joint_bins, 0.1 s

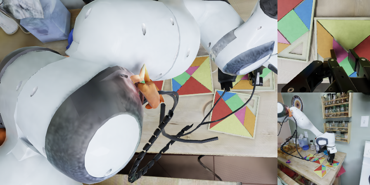R joints 4 29 -39 -123 31 142 32, 455 -328 29, -1 0 -100, 100 0 -1, 28. Camera 144 -205 856, 28 24 -93, 7 -97 -23

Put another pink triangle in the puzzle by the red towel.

128 128 128 128 128 128 128 53
